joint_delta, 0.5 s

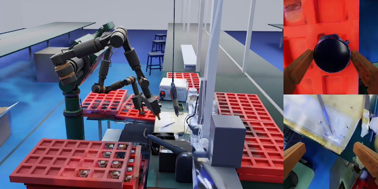R joints 55 86 101 90 -22 2 -9, 494 -211 95, 33 19 -93, 49 -87 0, 61. L joints -112 -105 135 -117 27 103 -20, 355 220 -69, 26 -5 -96, -20 -98 0, 49. Camera 564 -1775 810, -10 93 -34, 99 10 0

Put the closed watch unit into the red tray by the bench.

R500500500500500500500499 L501502497519497486498495
